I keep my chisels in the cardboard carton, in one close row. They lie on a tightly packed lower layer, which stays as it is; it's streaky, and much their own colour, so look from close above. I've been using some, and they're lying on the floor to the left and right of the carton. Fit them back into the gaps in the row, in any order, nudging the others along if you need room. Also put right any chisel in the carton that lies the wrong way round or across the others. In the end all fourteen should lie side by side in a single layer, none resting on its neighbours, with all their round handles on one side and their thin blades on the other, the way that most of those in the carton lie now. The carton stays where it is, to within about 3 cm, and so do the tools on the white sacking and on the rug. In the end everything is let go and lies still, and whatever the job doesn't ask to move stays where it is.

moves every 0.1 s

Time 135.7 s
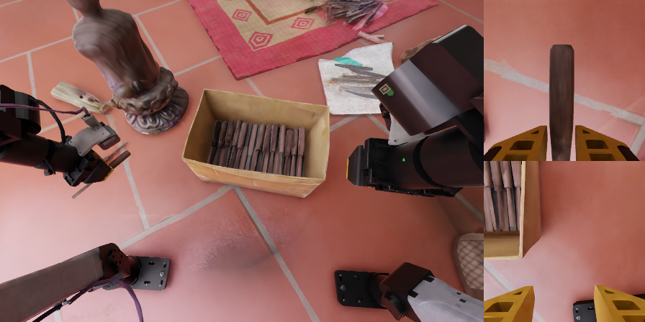C564 R551583285507595531599498484038 L413613301521596521575498434016

L530472510504490499490
L528469511505489500490
L529467514505488500490
L536464516506488501490
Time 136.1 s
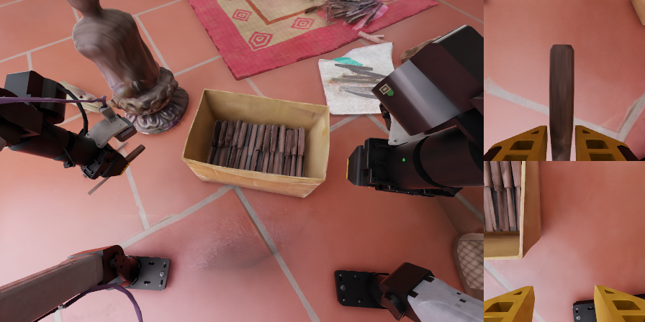C564 R551583285507595531599498484038 L424609303520596520578497437016

L528467514506489500490
L526467514506488500490
L527467514506487500490
L535465517506488500490
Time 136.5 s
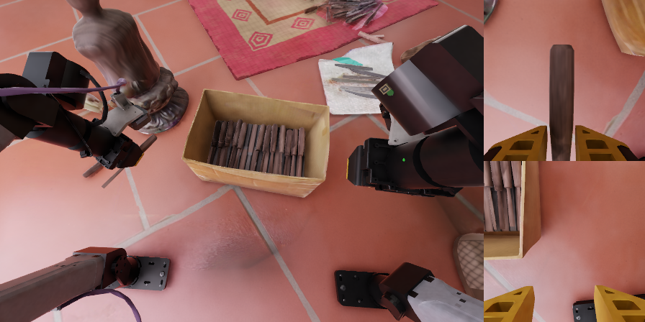C564 R551583285507595531599498484038 L435603306518595523581499442016

L528471515506490499490
L527473515505488499490
L529472515504488499490
L537468518505488499490
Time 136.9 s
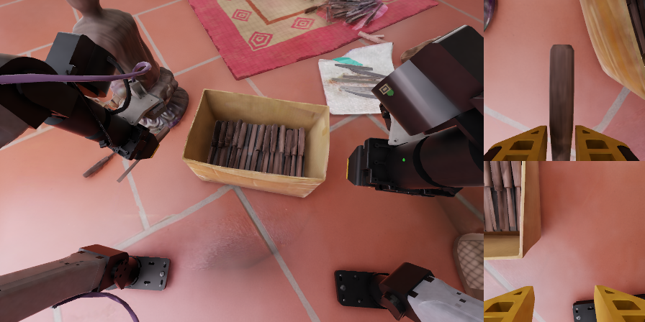C564 R551583285507595531599498484038 L445598308517596524585498447016

L530471516506490499490
L528473515506489499490
L530472515506488499490
L537469518506488499490
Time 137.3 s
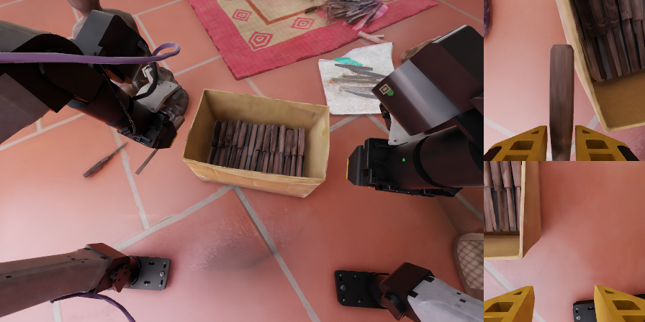C564 R551583285507595531599498484038 L456594311515596525588499452016

L531472515506490498490
L529474515506490498490
L531475514505489499490
L538473517506489499490
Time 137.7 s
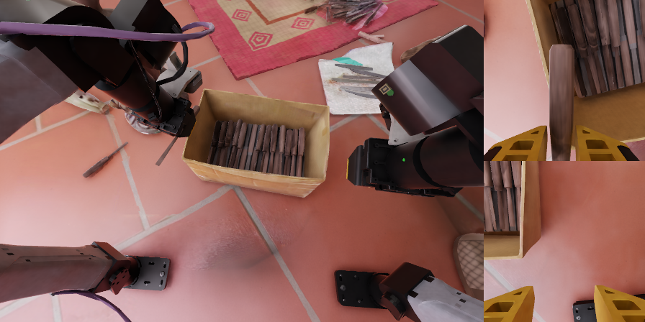C564 R551583285507595531599498484038 L466590315513595527590500457016

L533476514506491498490
L530479513506490498490
L532479514506489498490
L539478516506489498490
